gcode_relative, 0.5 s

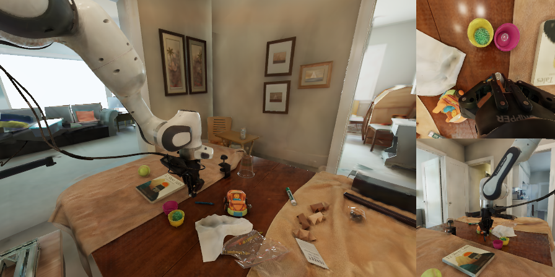R 570 36 56, 0 1 -100, 0 100 1, 18. Camera 232 -455 476, 63 72 -29, 75 -66 -1

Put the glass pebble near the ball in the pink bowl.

G91 G1 X-8.0 Y2.6 Z2.4 A-0.1 B0.0 C0.1 S0.1
